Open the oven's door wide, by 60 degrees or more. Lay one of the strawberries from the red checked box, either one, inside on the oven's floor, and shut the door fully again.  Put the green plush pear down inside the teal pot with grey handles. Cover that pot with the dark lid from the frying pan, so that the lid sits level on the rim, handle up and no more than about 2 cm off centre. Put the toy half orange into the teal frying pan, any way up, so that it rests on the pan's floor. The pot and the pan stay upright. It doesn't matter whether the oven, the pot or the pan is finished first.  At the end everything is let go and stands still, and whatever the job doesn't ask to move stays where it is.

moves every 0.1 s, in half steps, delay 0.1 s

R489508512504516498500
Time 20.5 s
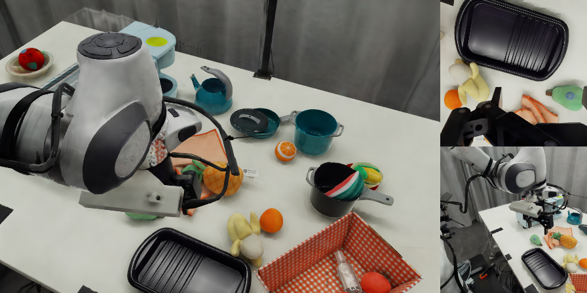C545 R473643352505600508402503517088e429530246

R478518523509530494500
R467526535513544492500
R462532539515550493500
R466534539514552491500
R473532537514554491500
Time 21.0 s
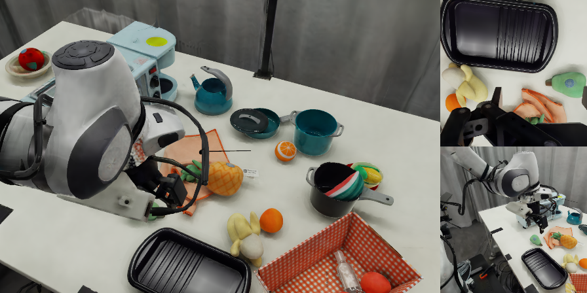C545 R466647358509599513408503540088e427529249

R477532535516554489500
R478530536516554489500
R479528535516554489500
R479528535516554492500
R481526533516554492500
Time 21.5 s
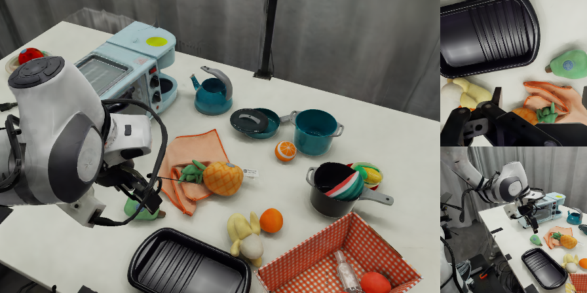C545 R460652364519597517424503565088e425529255

R482524534516554492500
R484522535516554492500
R483520540518554493500
R481520543518554493500
R480522545518554493500
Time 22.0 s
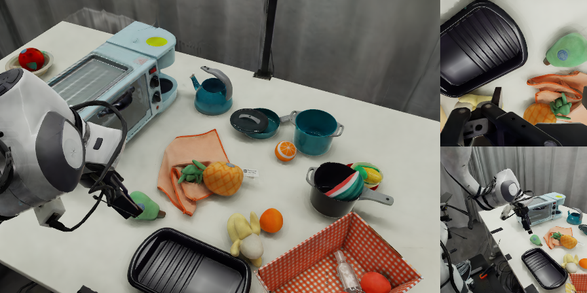C545 R455657369530593518450499587088e424530262

R478524546518554493500
R477524548515554493500
R476526549515554493500
R474528553515554493500
R474528553515552493500
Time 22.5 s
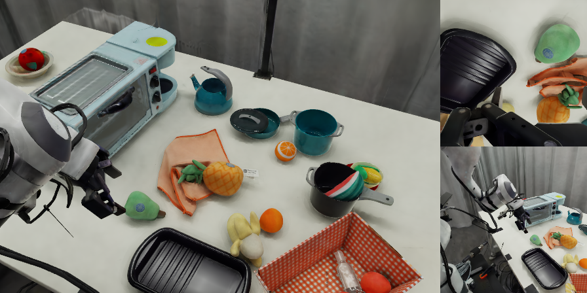C545 R449661374541590517480491598088e427531271

R476526549514546495500
R477524545511538498500
R484518535508528499500
R487514531507524498500
R491510526505522496500
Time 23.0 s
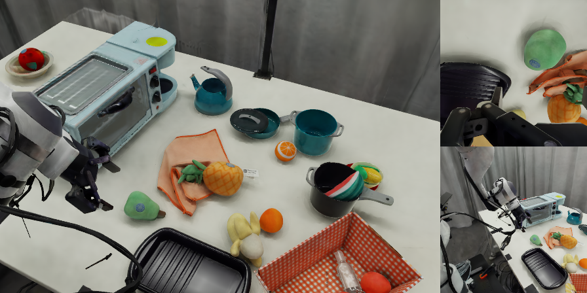C545 R444665380546588513504484599088e435534283

R491508523506520495500
R491508523506520495500
R491508523506518495500
R492508521504518495500
R497506518504514495500
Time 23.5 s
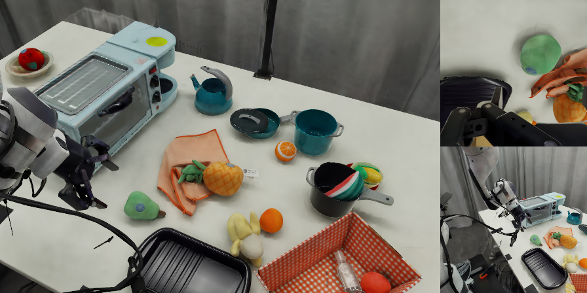C545 R441667383549587510516480597088e438536288

R501504516502508497500
R506502512502506497500
R509498512
R508496509
R508496509
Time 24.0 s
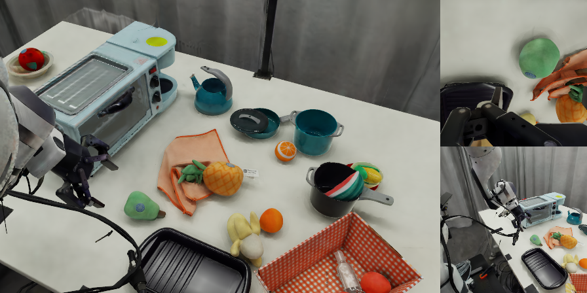C545 R440668384549587509520479596088e439538290

R505498506
R502500504
hold
hold
hold
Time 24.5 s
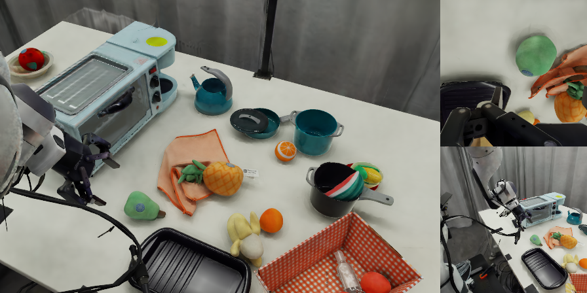C545 R441668385551586509520479596088e440538292

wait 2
R512524507498496496500
R528550513498492493500
R529562514498492493500
R531576515498494496500
R528572516497496498500
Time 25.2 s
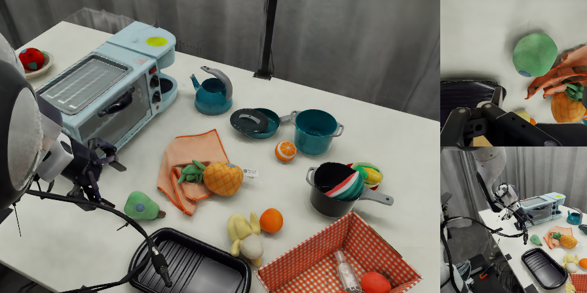C545 R445673386554583510516478596088e442541295

R524560515
R519550514
R516540512e504520525
R513532509e499514519
R507524508
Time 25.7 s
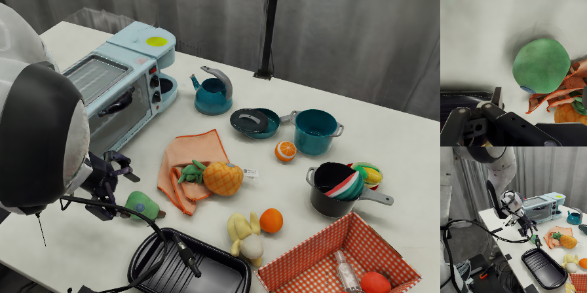C545 R451683388556583509515480597088e446546303

R501520508
R501518508504496505500
R502520507504498505500
R504520505504498505500
R504522505
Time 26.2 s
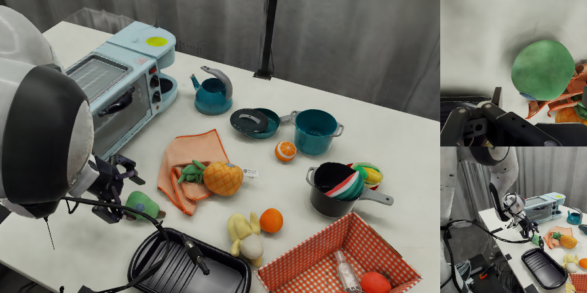C545 R454687388556582509514479597088e446548305

R498518506501498506500e492504507
R494512505501498506500e489500504
R492506504
R489502502501498506500
R490502500501500506500
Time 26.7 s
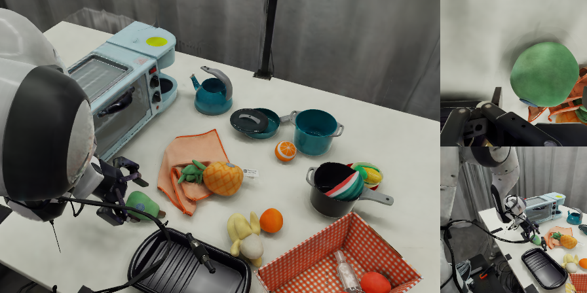C545 R455689389557582510513479597088e446549307

R490502500501500506500
R494500498
R495500496
R496498495
R498498496
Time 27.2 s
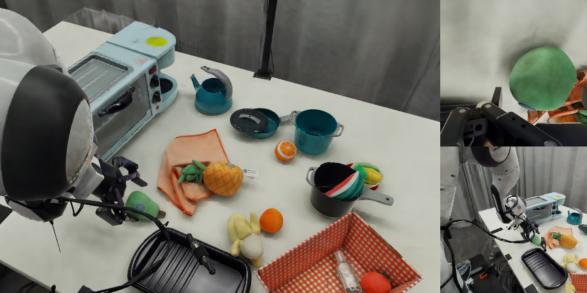C545 R454689389555583511514478597088e446549307

R498496496
R500496497
R502496497
R502496497
R502496497
R502496497
R502496497
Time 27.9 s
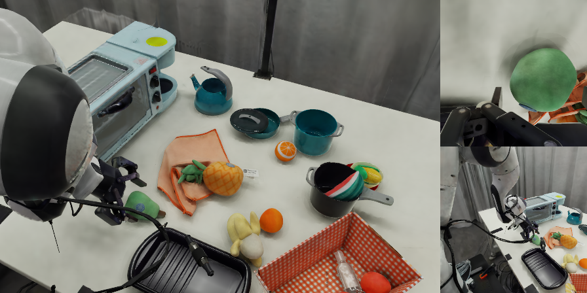C545 R453689389555583510514479597088e445549307

R502498497
hold
hold
hold
hold
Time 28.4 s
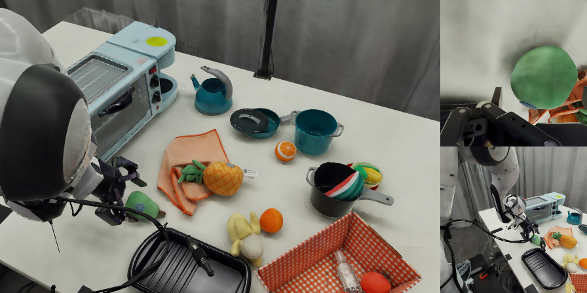C545 R454689389555583510514479597088e445549306

hold
R496504502499500502493
R493510502499500502493
R493510502500500500460
R495510504502500501460
R495510504502500501460
R495508504502500501460
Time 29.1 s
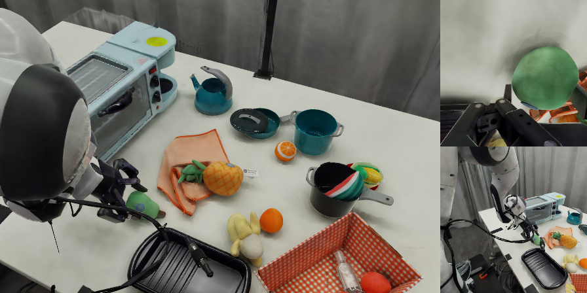C545 R453689389555583510514479597058e445549306

R498508503500500500460
R498508503500500500460
R498508503500500500460
R498508503500500500460
R498508503
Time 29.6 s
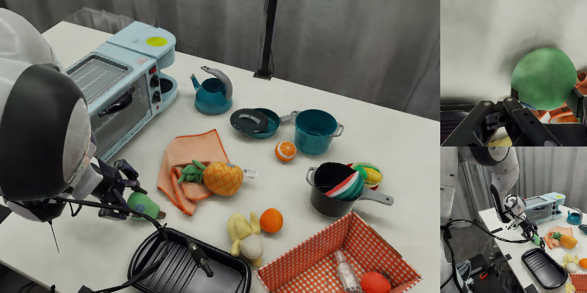C545 R453689389554583510514479597055e445549306

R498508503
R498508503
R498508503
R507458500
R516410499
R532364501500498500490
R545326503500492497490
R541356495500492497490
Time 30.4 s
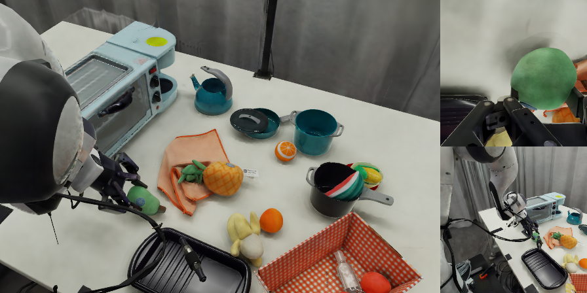C545 R455682391554584510514479597055e444546303

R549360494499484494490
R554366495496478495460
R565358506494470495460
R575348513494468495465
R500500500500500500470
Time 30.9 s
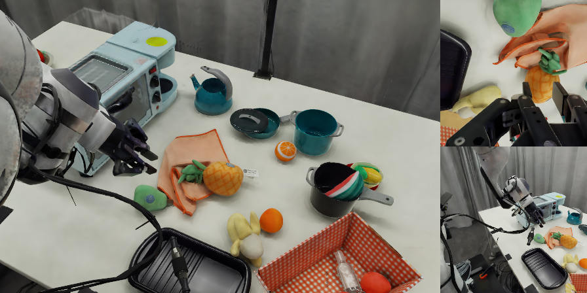C545 R466655396554582516500480598020e441537290

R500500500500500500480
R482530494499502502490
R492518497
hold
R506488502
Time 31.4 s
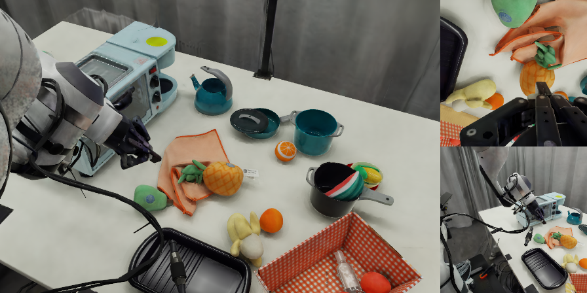C545 R465657396553583516500481598000e440537288

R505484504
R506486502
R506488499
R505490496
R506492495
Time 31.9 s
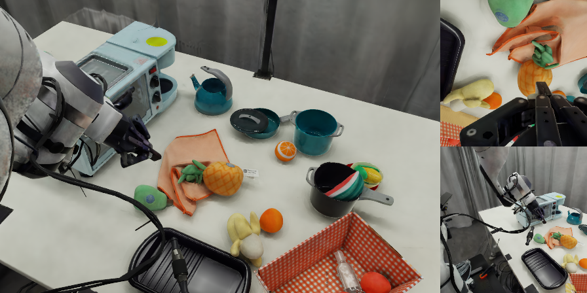C545 R465656397554583517500480598000e440537288

R504494495
R501496496
R501500496
R501500496
R501502496
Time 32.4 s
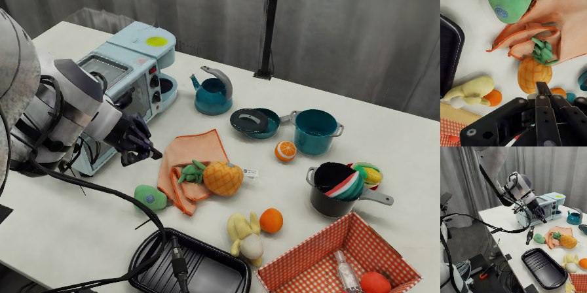C545 R466655396554582517500480598000e440536287

R500502497
R498502496
R498502496
hold
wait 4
R492510501493492512518
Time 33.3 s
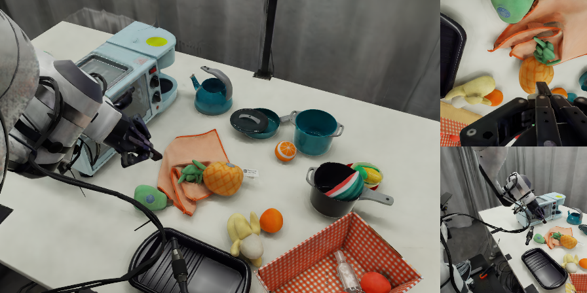C545 R466655396555582517500480598000e440536287

R483520500487484525518
R476528499482476539532
R474532498479472542523
R473532500480470545532
R470534500480470545522
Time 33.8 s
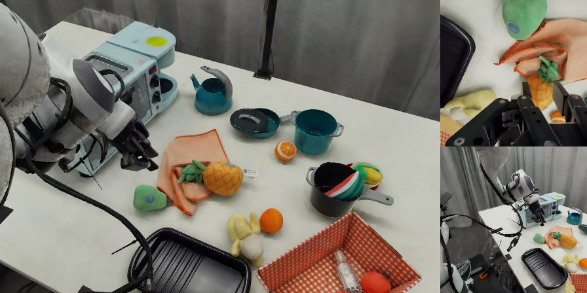C545 R463658395539591513492489599035e442536287

R468536503481470543531
R470536507483472540522
R473532513485476537514
R480524520491484526500
R482522521492486524517
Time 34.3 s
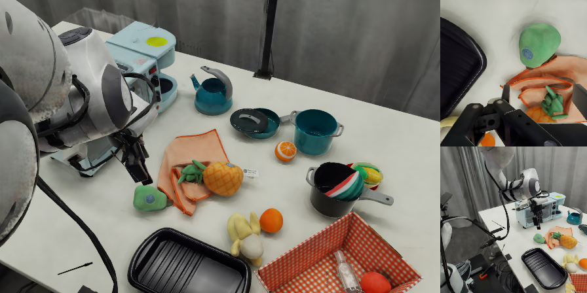C545 R459663392518598507478497597071e445537287

R481520519491486526517
R479520515487486528514
R482520514487486528505
R485516517489460522500
R488512516491432516500
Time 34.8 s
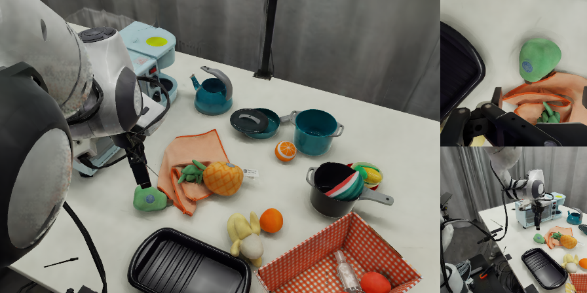C545 R457666392506600502469500595089e450539289

R491508516492398511500
R494506515493376510500
R497504515495362506500e531516513
R501504516495356506500e529516511
R502504514496354505500
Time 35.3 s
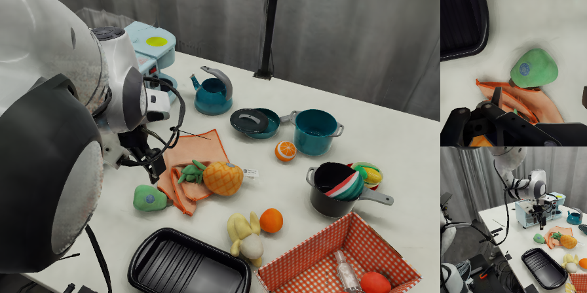C545 R455667393502600500411502545089e454540290

R501504516496352505500
R504502515496352505500
R504504515496352505500
R504504518496352505500
R504504518496352505500
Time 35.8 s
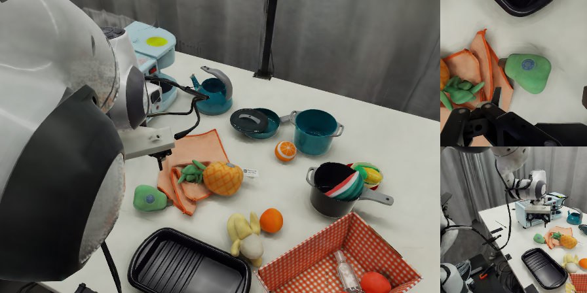C545 R455667393503600499412502453089e458542289

R501502518496356505500e546524509
R500502520498360506500e544524508
R501500518498380506500
R501498518498400506500
R503498520498436506500
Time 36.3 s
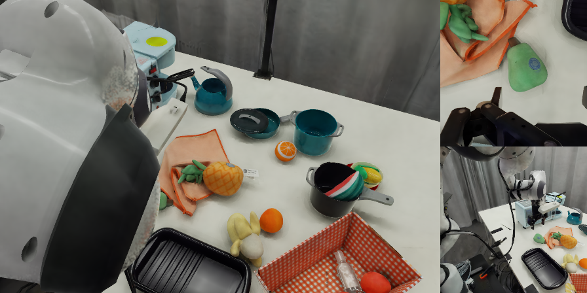C545 R455667393504600499470501405089e463543289

R503500520500464507500
R503500520501484506500
R503500517501492506500
R503498517501496506500
R503498517501496506500
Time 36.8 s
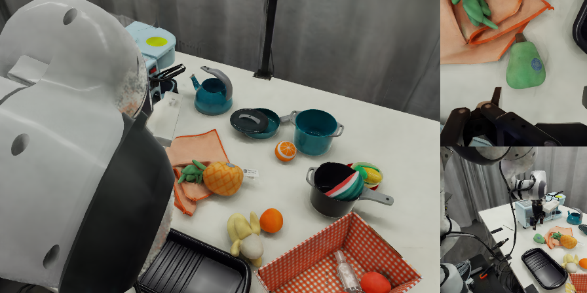C545 R455667393503600499490500401089e465544289

R504498515
R502500511
R500502507
hold
hold
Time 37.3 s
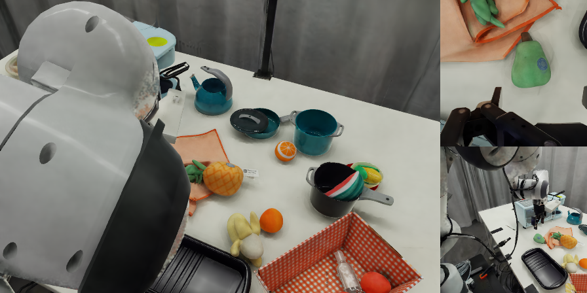C545 R455667395501600500491500400089e467546290

hold
hold
hold
hold
R502498497
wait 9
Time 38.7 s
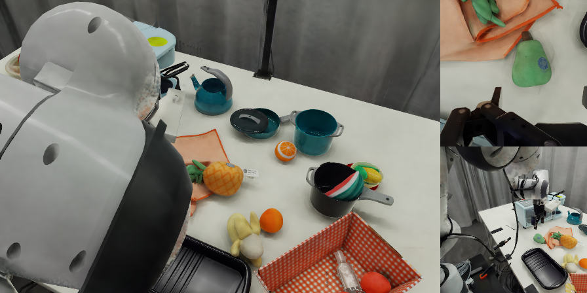C545 R455667395501600500492500400089e467546290

R500502497
R500502497
R498502499
hold
hold
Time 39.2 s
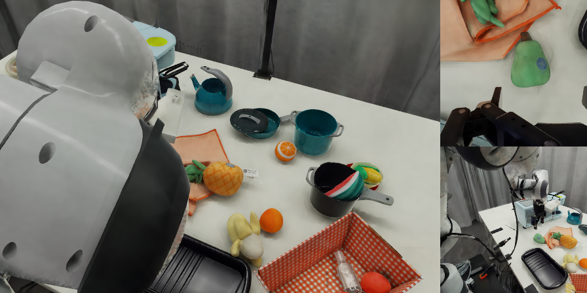C545 R455667395501600499492500400089e467546290

hold
R495530504500496500500
R491560506500490500500
R486576509502486501500
R479590515502488504500
R480592517504490505500
R481584519502494507500
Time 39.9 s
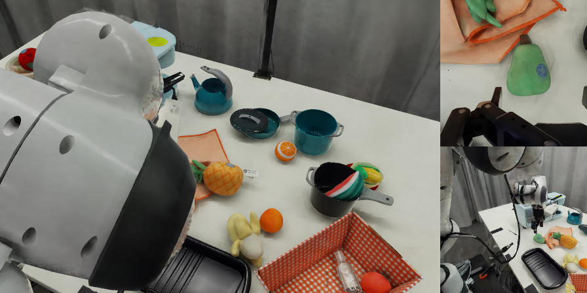C545 R455677394504600499498499400089e469549294

R484574518502496507500
R486564519502498507500
R489554522
R489544522
R489540522
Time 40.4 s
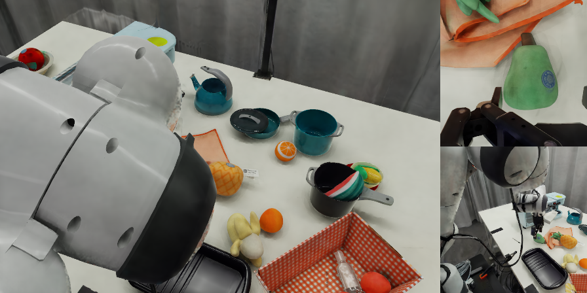C545 R455686393503600498500498400089e472554298

R489536522
R489536522
R487536521
R487538521e508528526
R487534521
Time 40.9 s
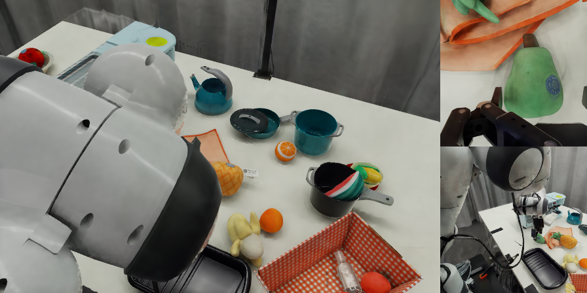C545 R455690393503600499500499400089e472556299

R489528519
R487522518
R487518518
R488518516
R488518516
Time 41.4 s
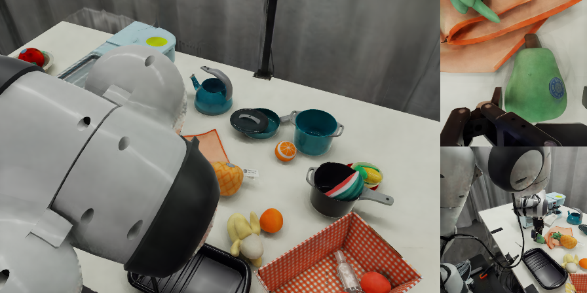C545 R454691394503600499500499400089e472557301

R489518514
R492514511
R497508508
R499502504
hold
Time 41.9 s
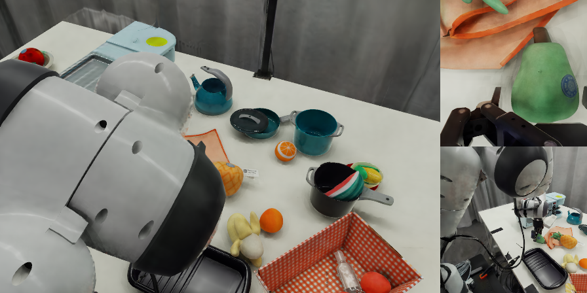C545 R453694396500600500500500400089e473559302

R501496498
R502496497
R501496496
R501496496
R501496496
R501496496
R501496496
R501496496
R501496496
R501496496
R501496496
R501498496
R501498496
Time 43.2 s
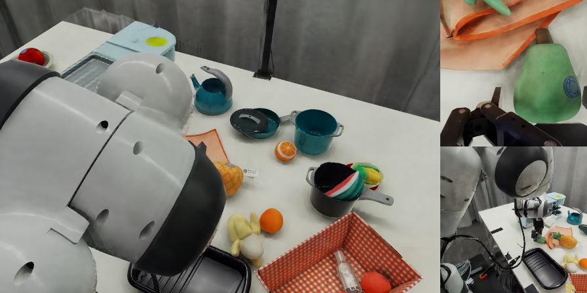C545 R453694396501600500500500400089e474559303

hold
hold
hold
hold
hold
R500500500500500500460
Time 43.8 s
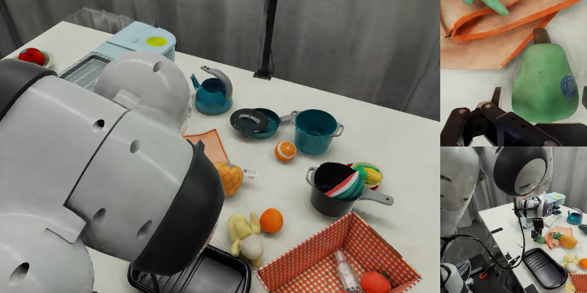C545 R453693396501600500500500400089e473559302

R500500500500500500460
R500500500500500500460
R500500500500500500460
R500500500500500500460
R500502500500500500460
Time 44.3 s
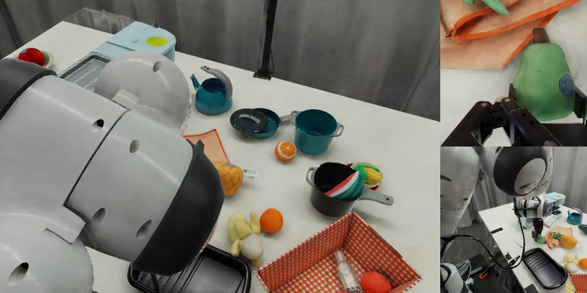C545 R453693396501600500500500400059e473559302

R500502500500500500460
R500502500500500500460
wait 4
R502454501
R503406502
R521380508501508498490
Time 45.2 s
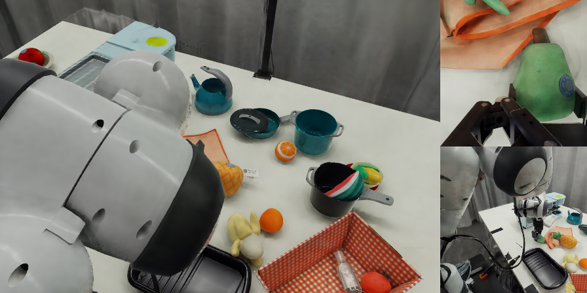C545 R453690397501600501499501400059e472557301

R540370510504516495490
R558394513506528492490
R565420516508538493490
R566446519509546494490
R564462525512550494490
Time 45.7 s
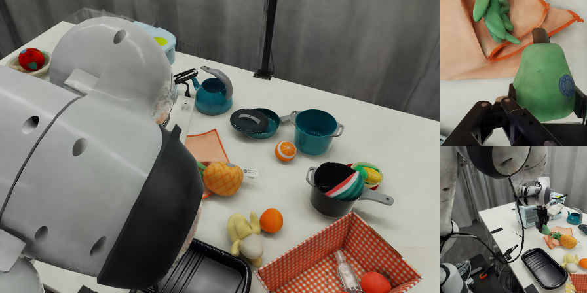C545 R463672400506600506482507402059e469549294

R567470534517552497490
R569474541518552499490
R574474547520550503490
R581474552522550504490
R556480542518536503490e496502509
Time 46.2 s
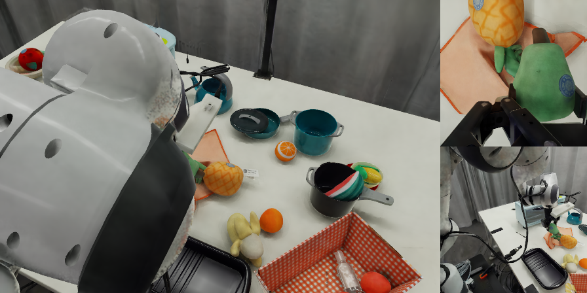C545 R476669405510599513454516413059e468548292

R558482543516534505490e499506512
R560484547518534506490
R552484544515530506490
R563484546515532506490
R568488550517534507490
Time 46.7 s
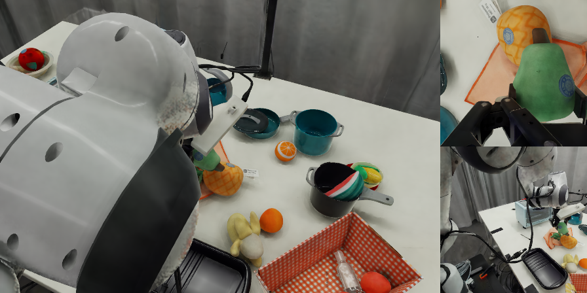C545 R489666410513597522436525427059e469549293

R560494550516532509490
R564498555517536510490
R570502559522540511490
R577502564524546511490
R581502565524548511490
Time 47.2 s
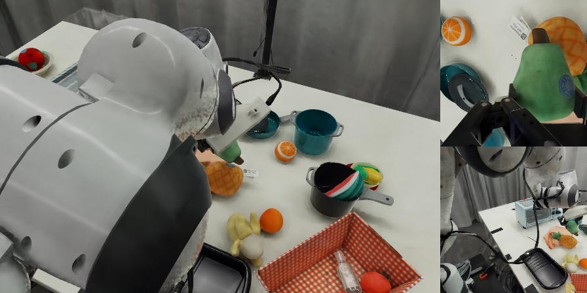C545 R502663416517594529421530447059e471551294

R584504565524548511490
R586504566524548511490
R589504565526548509490
R590506566524546508490
R566510556518534506490
